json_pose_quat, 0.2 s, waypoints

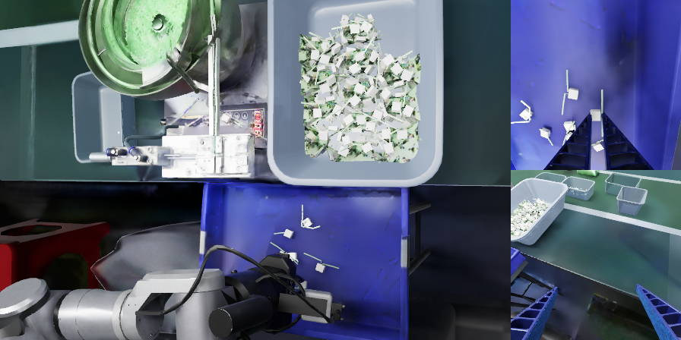R 231 -410 199, 73 32 -60, 39 -92 -2, 103. L 118 108 -14, -3 -17 -99, -100 8 2, 15. Camera 301 -201 856, 2 41 -91, 1 -91 -41
{"right": {"position": [0.231, -0.410, 0.199], "rotation": [0.097, -0.877, -0.175, -0.437], "gripper": 0.103}, "left": {"position": [0.118, 0.108, -0.014], "rotation": [0.070, 0.675, -0.733, 0.051], "gripper": 0.015}}

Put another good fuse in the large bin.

{"left": {"position": [0.119, 0.108, -0.011], "rotation": [0.069, 0.676, -0.732, 0.052], "gripper": 0.000}}
